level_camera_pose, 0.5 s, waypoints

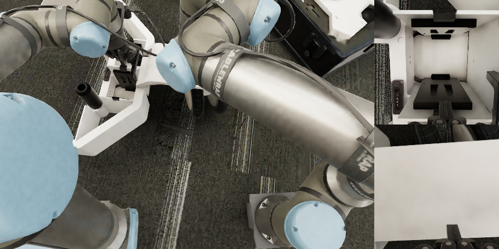R 27 562 371, 0 100 0, 99 0 -13, 0. L -212 664 452, 0 100 1, 99 0 -12, 0. Camera 945, 2 95 32, 100 -2 0
R507640343500600500599500487000 L447666363500600501599500488000

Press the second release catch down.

L447667363500600500599500488000
